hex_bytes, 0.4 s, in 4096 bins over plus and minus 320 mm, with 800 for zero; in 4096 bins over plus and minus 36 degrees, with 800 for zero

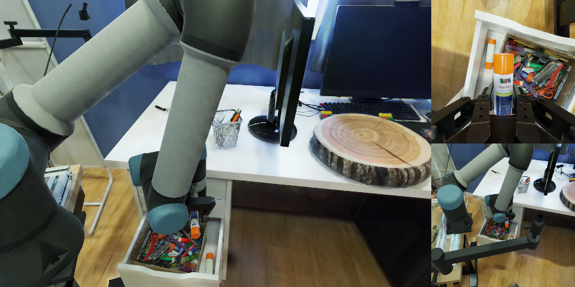R -61 633 482, -2 100 -2, -99 -2 -14, 26. Camera 490, 1 57 82, 100 -1 0

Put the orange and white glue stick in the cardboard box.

8578E39D182D7C4A69FFF
